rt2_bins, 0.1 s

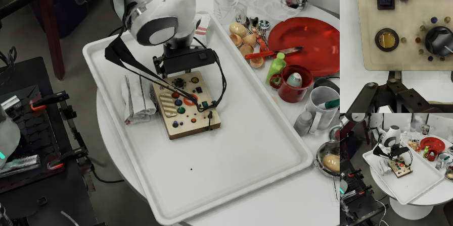R 544 43 23, 0 2 -100, -99 11 0, 61. Camera 201 -725 1060, 22 52 -83, 92 -39 0

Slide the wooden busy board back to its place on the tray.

0 124 119 128 128 128 128 73
